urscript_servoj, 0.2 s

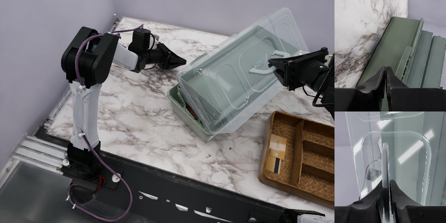R joints 13 72 63 -16 -11 71, 372 -152 277, 82 39 -41, -26 -39 -88, 7. L joints -4 123 67 29 41 -78, 497 141 74, 63 -69 -35, 31 -19 93, 0. Camera -119 0 714, 49 16 -85, 30 -95 -1
servoj([0.2272, 1.2496, 1.0936, -0.2741, -0.1912, 1.2321]) # right
rq_move(232) # right
servoj([-0.0660, 2.1492, 1.1724, 0.5116, 0.7110, -1.3545]) # left
rq_move(255) # left

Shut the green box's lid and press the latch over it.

servoj([0.3072, 1.3400, 1.1446, -0.2878, -0.0978, 1.2244]) # right
rq_move(255) # right
servoj([-0.0679, 2.1519, 1.1705, 0.5112, 0.7100, -1.3551]) # left
